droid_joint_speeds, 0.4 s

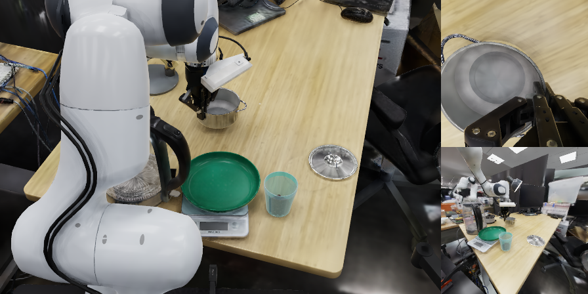R joints -3 29 -3 -111 4 139 -60, 610 -74 59, -3 0 -100, -76 65 2, 7. Camera -407 -173 918, 72 4 -69, 5 -100 0

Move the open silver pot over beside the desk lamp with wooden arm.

[0.00, 0.02, 0.00, 0.00, 0.00, 0.01, 0.00, 1.00]
